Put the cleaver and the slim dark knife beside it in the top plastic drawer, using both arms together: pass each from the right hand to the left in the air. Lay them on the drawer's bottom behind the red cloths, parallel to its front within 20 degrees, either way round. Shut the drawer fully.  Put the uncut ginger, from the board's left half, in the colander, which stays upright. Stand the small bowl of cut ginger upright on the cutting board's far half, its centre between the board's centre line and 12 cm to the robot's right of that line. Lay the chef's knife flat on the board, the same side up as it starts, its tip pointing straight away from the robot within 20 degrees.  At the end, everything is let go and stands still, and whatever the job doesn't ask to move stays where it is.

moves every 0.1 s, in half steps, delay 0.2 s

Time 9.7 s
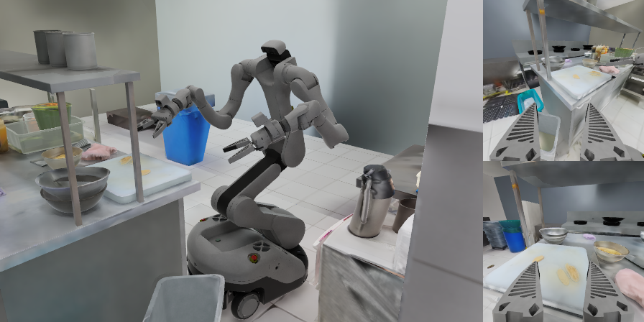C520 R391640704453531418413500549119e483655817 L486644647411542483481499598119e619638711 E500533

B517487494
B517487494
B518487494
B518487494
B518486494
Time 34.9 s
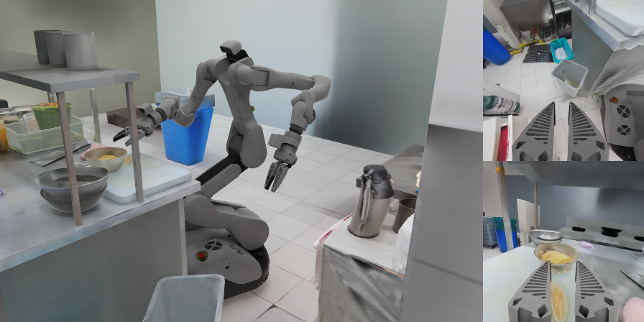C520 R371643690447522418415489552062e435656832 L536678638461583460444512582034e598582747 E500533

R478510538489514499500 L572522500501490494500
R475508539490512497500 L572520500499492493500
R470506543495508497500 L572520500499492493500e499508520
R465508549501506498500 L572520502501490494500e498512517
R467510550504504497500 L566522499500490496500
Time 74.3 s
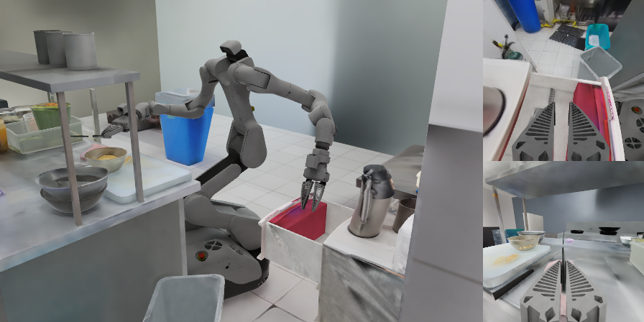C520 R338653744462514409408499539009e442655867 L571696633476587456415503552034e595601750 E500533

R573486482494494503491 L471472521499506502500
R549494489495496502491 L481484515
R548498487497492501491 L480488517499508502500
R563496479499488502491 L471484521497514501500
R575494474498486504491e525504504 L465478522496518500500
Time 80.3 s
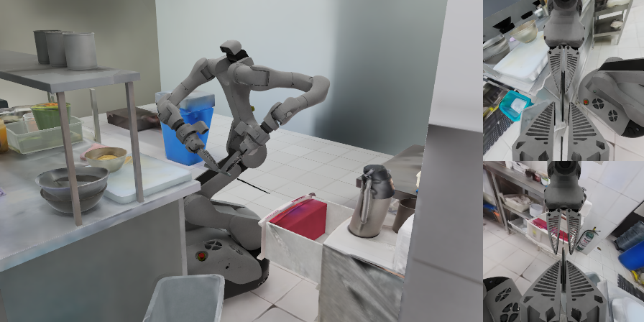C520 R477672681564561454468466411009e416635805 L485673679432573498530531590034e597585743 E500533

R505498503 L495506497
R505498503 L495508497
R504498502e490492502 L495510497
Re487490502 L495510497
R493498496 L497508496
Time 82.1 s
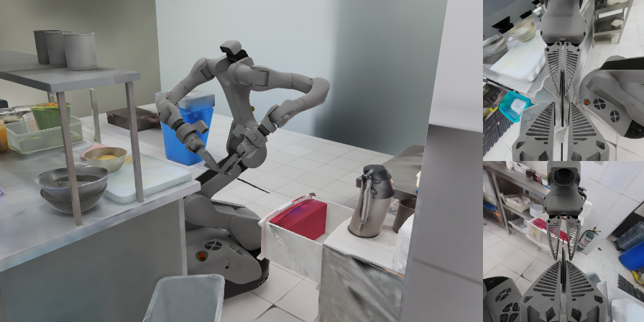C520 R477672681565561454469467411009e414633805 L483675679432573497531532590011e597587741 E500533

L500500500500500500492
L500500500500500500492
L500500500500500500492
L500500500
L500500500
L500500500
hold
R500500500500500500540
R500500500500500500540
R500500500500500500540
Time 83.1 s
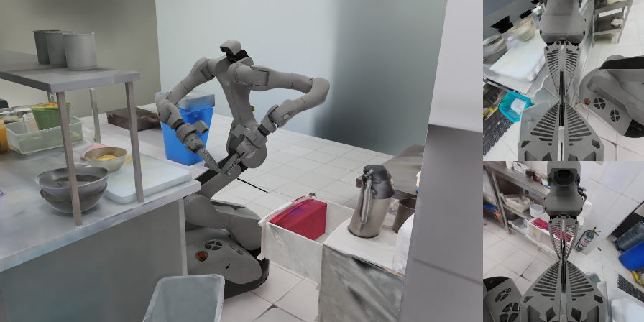C520 R477672681565561454469467411019e414633805 L483675679432573497531532590008e597587741 E500533

R500500500500500500527
R500500500500500500517
R500500500500500500506
hold
hold
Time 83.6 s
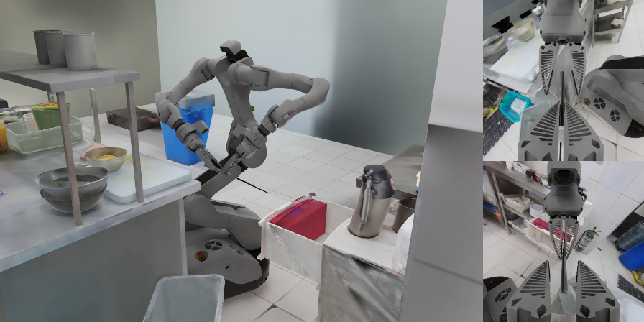C520 R477672681565561454469467411068e413633806 L483675679432573497531532590008e597587741 E500533

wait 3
R492492507 L509502496
R485484512 L521504491
R465472522498504499500 L541506479502494501492
R451466528497508496500 L556508471502488501492
R440470532499514493500 L562504469505480503492
R438476533500518491500 L560500468508474502492
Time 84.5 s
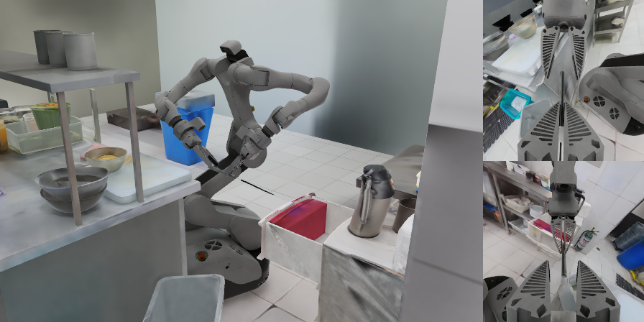C520 R471666685564559452466465412068e411634810 L491677675432573495528531591008e597586743 E500533

R453486525499516493500 L547498475506480501492
R452492522498522490500 L548498473506476501492
R440490523497530485500 L555496468508468502492
R457502521499522488500 L542498477506476501492e496506537
R458504523501522489500 L543496479505476503492e495508536
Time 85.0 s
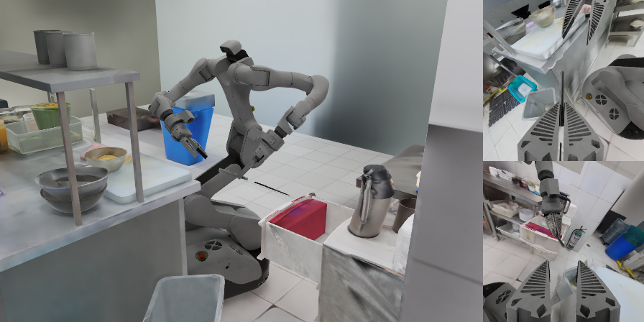C520 R456660690559552438447467422068e407637824 L504676668434573485507526596008e597585752 E500533

R443490522499528486500 L550492470507468504492
R459500521499520488500 L538496475505476503492
R464504522498520490500 L542502477506478501492
R449494520498526487500 L555502468510470503492
R459502521499522488500 L551502473508474502492
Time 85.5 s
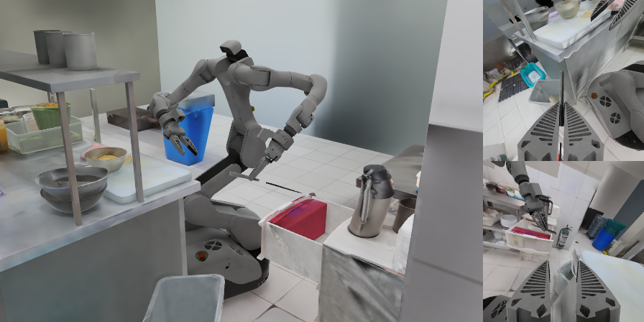C520 R444658694550546427431471434068e410641839 L514676662437573475486521597008e596585759 E500533

R464504522499520488500 L549506472506476501492
R457496521499524488500 L557508465505474503492
R455500521499524488500 L560510464505474503492e497516510
R459502521499522488500 L558510463505474503492
R457502521499522488500 L558512463507474504492
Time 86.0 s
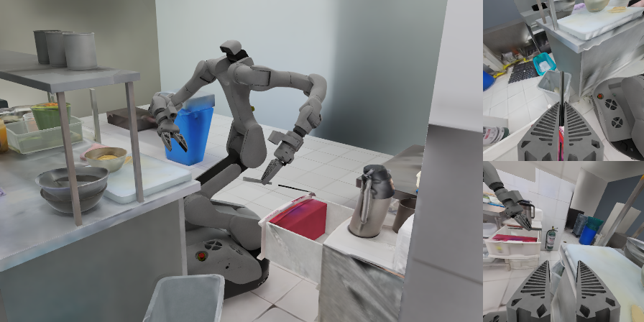C520 R432655699538539416416477451068e414645850 L529678654443575466464515592008e596586761 E500533

R459500521499522488500 L561512462507474504492
R478504516500514491500 L535506476504484502492
R478504516499514493500 L535508476504484502492
R462498516498520492500 L549510467505478503492
R457502521498524490500 L561512462507474504492
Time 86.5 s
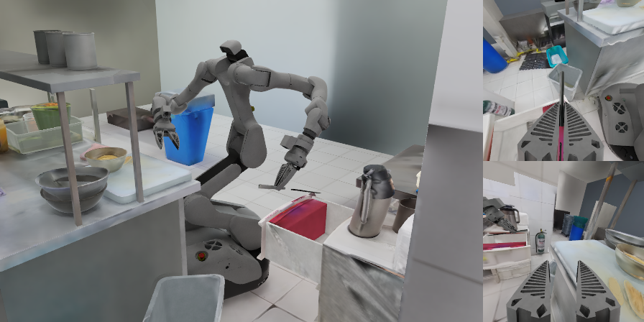C520 R420653703524534409406483469068e420647858 L543681645450576459446509583008e596588760 E500533

R479506514501514494500 L535506478504484502492
R481508515501514494500 L535508476504484502492
R464500517499520493500 L549510467505478503492
R462506521499524493500 L561512462507474504492
R479508514500514496500 L533508477504486502492
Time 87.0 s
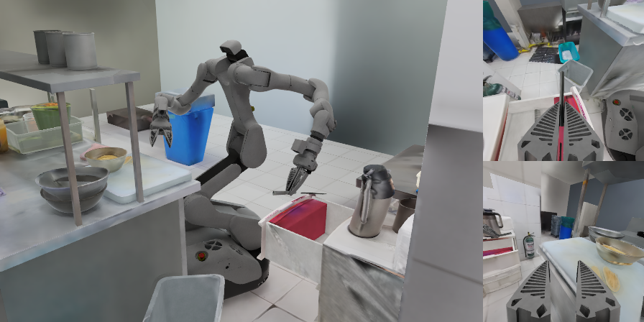C520 R411652706511532406402488484068e425649863 L555684639456577454433505574008e596590758 E500533

R481510515500514496500 L533512477504486502492
R461504518499524497500 L546520468505480503492
R463506519500524496500 L550522465505478503492
R463506519498524495500 L540536471505484503492
R455506521498528495500 L534550475504486505492
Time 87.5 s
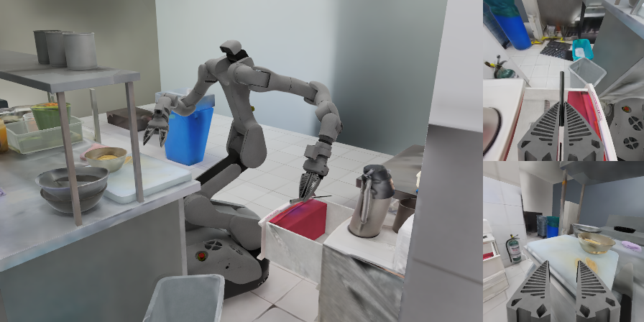C520 R399652710492530405401491505068e433652866 L568689631463579451421500561008e596594753 E500533

R465508520500524496500 L527548478503490504492e493536478
R470506518500522496500 L517552482
R464504517497524496500 L506564485502498501492
R462504516497524496500 L505568487
R476504512499516497500 L504540488
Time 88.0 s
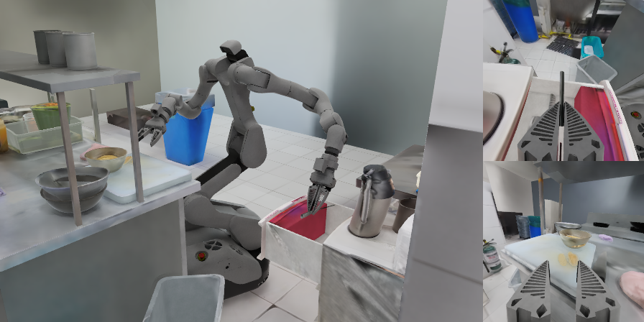C520 R388653715471529409404494528068e440655865 L574704628465580452417497556008e595601746 E500533

R476502512499516497500 L503542490500500500492
R463502519499522497500 L505560491503500499492
R458502519499524497500 L503570490504500500492
R473502513499516497500 L498544490
R476502512499516497500 L497544489504500497492
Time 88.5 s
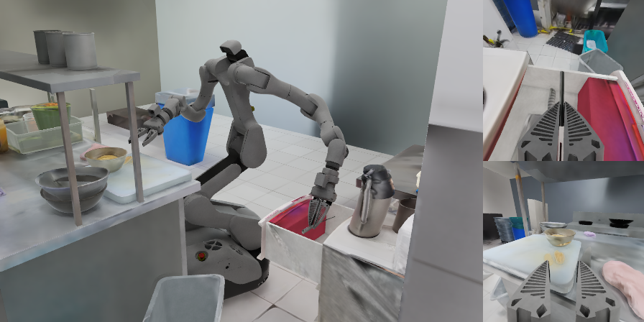C520 R379653718457529415410496544068e447658860 L575719627465582454417496555008e593608740 E500533

R467504516499520497500 L499562493506500494492
R465504515497522496500 L500570491507500495492
R476506512499516497500 L498544490
R481508510501512498500 L496542491504500497492
R478506511501514498500 L496554495507502495492
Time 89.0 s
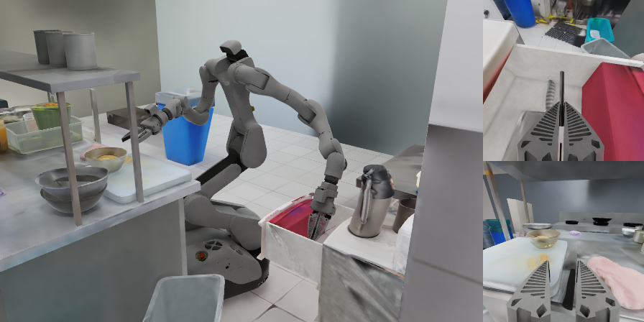C520 R372653721445529421418498557068e452660855 L575731626468585458417496555008e590613732 E500533

R479506509499514497500 L496552491507502495492
R485506508499510497500 L495536488505500496492
R490506506501506498500 L495528493
R495506504 L500526496504500497492
R495506504 L500524496
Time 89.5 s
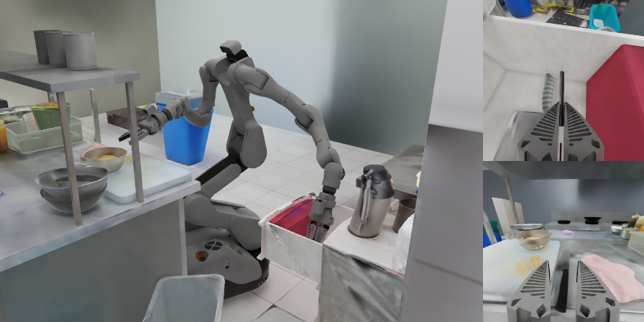C520 R367653723438529427423499564068e455661851 L575743626471588463417496555008e586617724 E500533

R495504504500504500500 L497518494502500496492
R495502504 L497514496
L499512497503500499492
R498504504 L501510498
R498504504 L497508496
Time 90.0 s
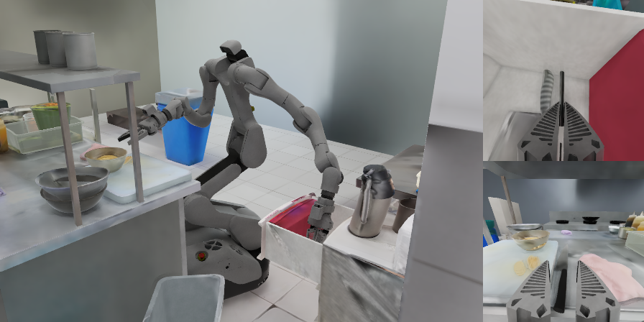C520 R366654724437529428424499565068e455662851 L575748625473590466416495555008e583619721 E500533

R499504502 L496510498501502498492
L498510499
L497506496
L499504497
hold
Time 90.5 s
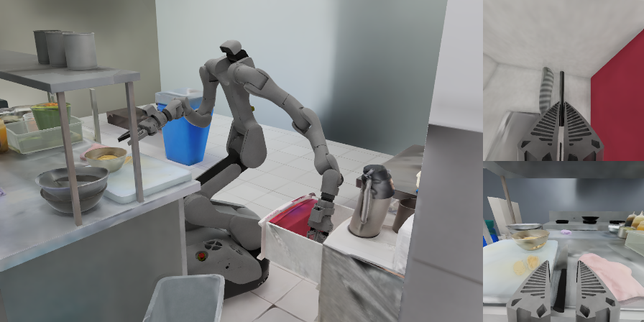C520 R366654724437529428425499566068e456662851 L575750625473590467417496555008e582619719 E500533

hold
hold
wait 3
R495512497501500498467 L500500500500500500514
R489522492501500498467 L500500500500500500514
R482534483501500498486 L500500500500500500512
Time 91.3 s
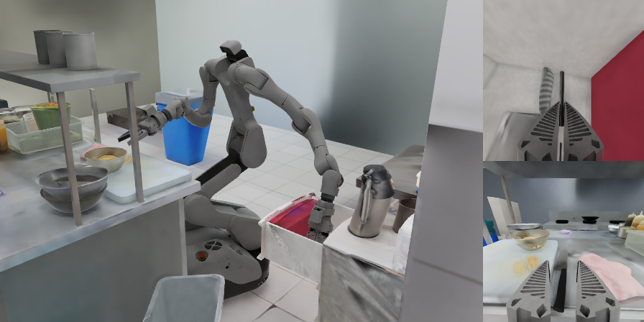C520 R365656724437530429425499566041e455662850 L575750625473590467417496555014e582619718 E500533

R476544476
R475548475 L500492500
R474548477500500500500 L500486500
R479538480 L504462502
R486524484 L504440505
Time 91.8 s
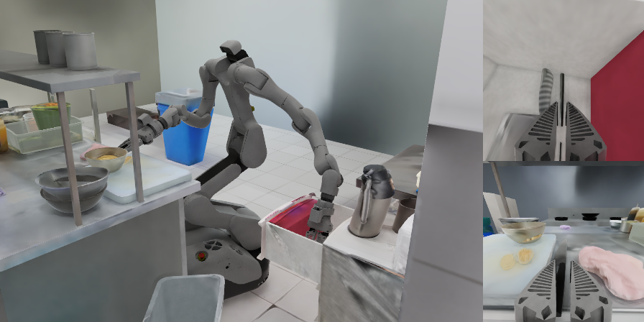C520 R360668720437531429425499567035e455662850 L575748624473590466417496556020e583618720 E500533

R492508489 L505430507
R497504494 L506430510
R498502495 L506436510
R500500496 L504460509
R500498496 L502466508
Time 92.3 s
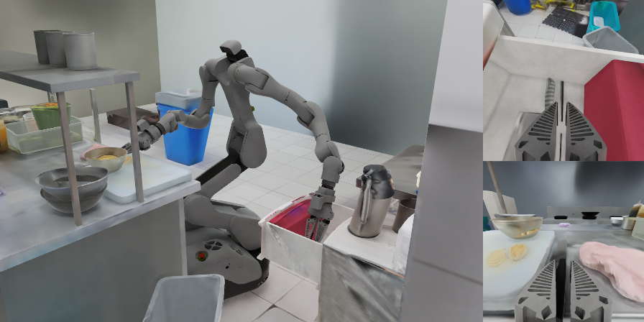C520 R358672718437531429425500567035e454662849 L575731624473590466417496556020e588611725 E500533

R500498496 L502462505
R500498496 L502464505
R502498496 L499472506
L499478506
L500484504
